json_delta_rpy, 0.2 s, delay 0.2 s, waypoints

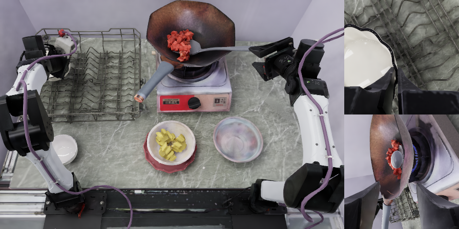R 399 -273 305, 89 22 -41, -31 -38 -87, 53. L 479 392 121, 72 -20 -66, -44 -87 -21, 6. Camera -179 23 956, 48 -4 -87, -1 -100 4

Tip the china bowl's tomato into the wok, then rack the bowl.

{"right": {"position": {"x": -0.4, "y": -0.5, "z": 0.4}, "rotation": {"roll": -0.3, "pitch": 0.1, "yaw": 0.0}}, "left": {"position": {"x": -4.5, "y": -2.9, "z": -35.9}, "rotation": {"roll": -0.8, "pitch": 3.3, "yaw": -2.1}, "grip": 0.00}}
